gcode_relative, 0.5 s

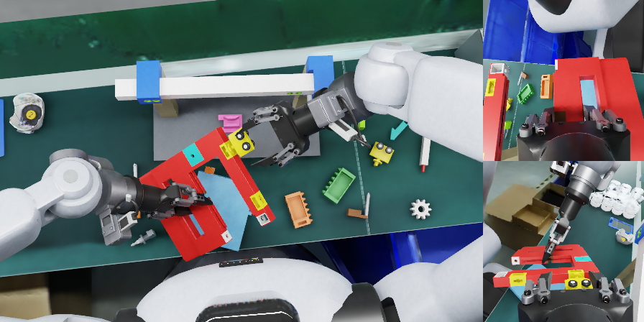R 305 -33 299, -13 72 -68, 91 36 20, 59. L 225 66 162, -11 -64 -76, -24 76 -60, 44. Camera 120 -3 1273, 17 -2 -99, -11 -99 0

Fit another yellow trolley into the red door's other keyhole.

T1 G91 G1 X-39.2 Y-79.7 Z-11.0 A-2.0 B-0.6 C1.7 S59.9
T2 G91 G1 X10.3 Y-22.5 Z-11.3 A14.6 B7.9 C11.1 S0.0
